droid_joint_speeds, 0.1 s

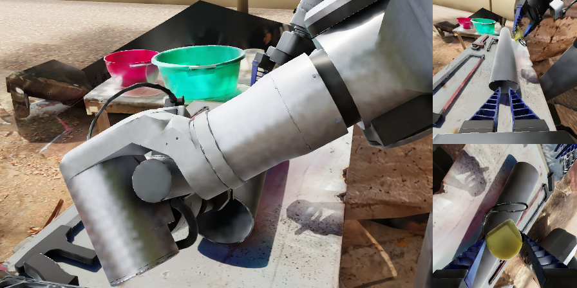R joints -93 -53 83 -129 121 -63 66, 353 2 181, 31 35 -88, 66 58 47, 79. L joints -49 67 -69 -39 -14 -89 24, 375 289 143, 8 -92 -39, -97 -15 17, 21. Camera 154 819 472, 33 -85 -41, -93 -36 0

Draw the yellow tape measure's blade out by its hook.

[0.12, -0.21, -0.02, -0.06, -0.07, 0.09, 0.00, 0.62, 0.00, 0.00, 0.00, 0.00, 0.00, 0.00, 0.00, 0.79]
